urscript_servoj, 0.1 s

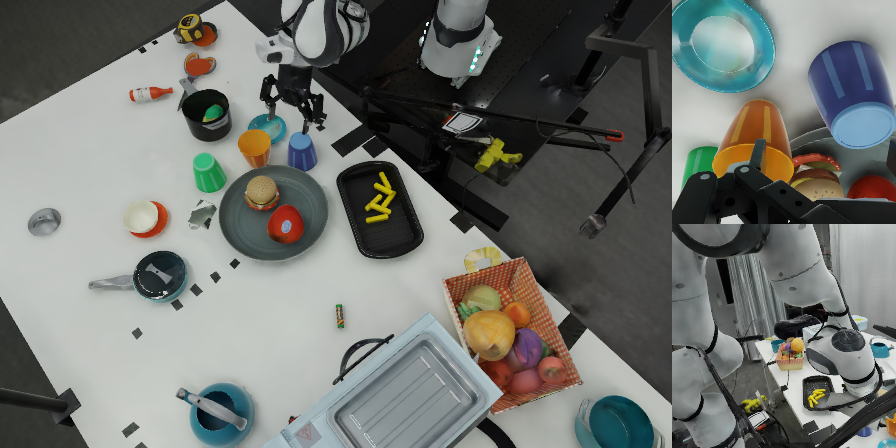R joints -73 21 57 -150 59 185 -93, 452 -155 105, 39 9 -91, -21 98 1, 86. Camera 968 416 1081, -35 -29 -89, -63 77 0
servoj([-1.2824, 0.3632, 1.0012, -2.6094, 1.0366, 3.2253, -1.6245])
rq_move(0)

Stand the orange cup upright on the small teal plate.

servoj([-0.8979, 0.2244, 0.6190, -2.5918, 0.8014, 3.0974, -1.2646])
